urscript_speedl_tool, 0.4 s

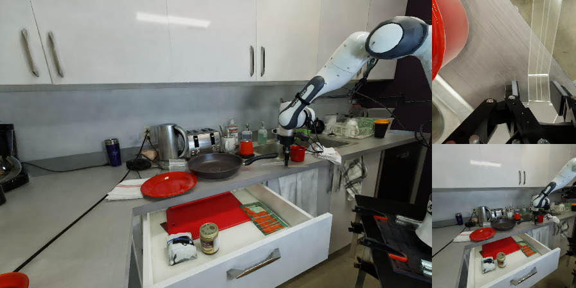R 379 358 930, 0 100 0, -31 0 -95, 40. Camera 375, -1 23 97, 100 6 0

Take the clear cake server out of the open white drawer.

speedl(in_tool([0.003, 0.003, -0.034, 0.00, 0.00, 0.00]), a=5)
rq_move(141)
